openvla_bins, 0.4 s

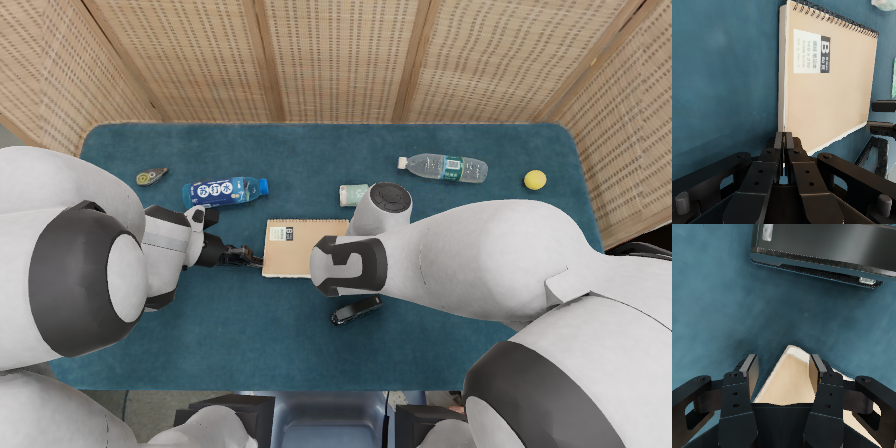R 34 106 873, -17 46 87, -83 41 -37, 44. L -196 92 882, 70 27 66, 71 -25 -66, 1. Camera 879, 0 -37 -93

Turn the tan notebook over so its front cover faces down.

128 128 128 128 128 128 132 128 128 128 128 128 128 1
